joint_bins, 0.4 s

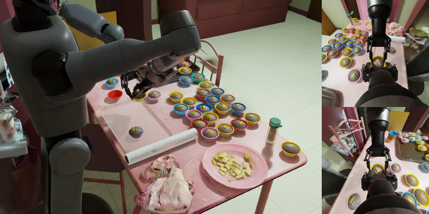R joints -133 -72 80 98 76 -10 -26, 378 127 105, -14 59 -80, 97 23 0, 50. L joints -39 -19 91 -117 -55 27 30, 378 128 98, 14 -56 -82, -97 -23 0, 73. Camera -92 -980 869, 38 73 -57, 89 -46 1

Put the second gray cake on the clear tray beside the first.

142 135 132 135 133 123 119 117 128 128 128 128 128 128 128 175
